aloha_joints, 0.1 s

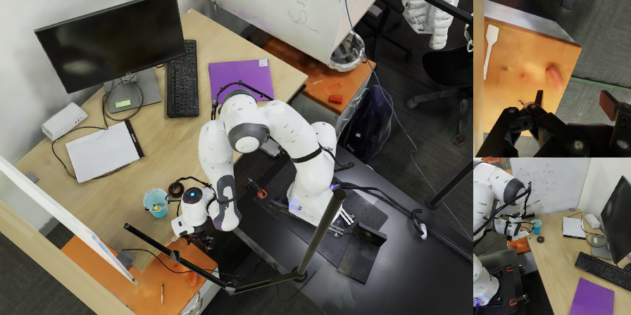R joints 31 38 23 -141 -18 179 -44, 196 420 -37, -15 17 -97, -94 -34 8, 78. Camera -263 709 1733, 31 -34 -89, -75 -66 0
[0.535, 0.669, 0.395, -2.469, -0.315, 3.125, -0.767, 0.88]

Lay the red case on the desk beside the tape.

[0.638, 0.847, 0.348, -2.361, -0.167, 3.213, -0.553, 0.89]
